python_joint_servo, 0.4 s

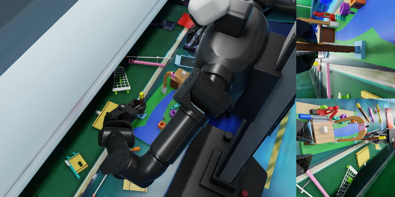R joints 50 -43 -35 -114 -21 -6 74, 234 -318 190, 25 78 -57, 95 -31 0, 22. L joints -35 62 -72 -99 -148 10 45, 302 78 119, -10 -86 -50, 99 -12 -1, 14. Camera -68 731 1265, 26 -50 -83, -89 -46 0
right.servo_j([0.874, -0.749, -0.610, -1.986, -0.364, -0.099, 1.287])
right.gripper.move(0.022)
left.servo_j([-0.608, 1.081, -1.261, -1.726, -2.589, 0.171, 0.786])
left.gripper.move(0.014)

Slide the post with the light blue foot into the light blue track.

left.servo_j([-0.609, 1.087, -1.259, -1.732, -2.586, 0.160, 0.788])
left.gripper.move(0.027)
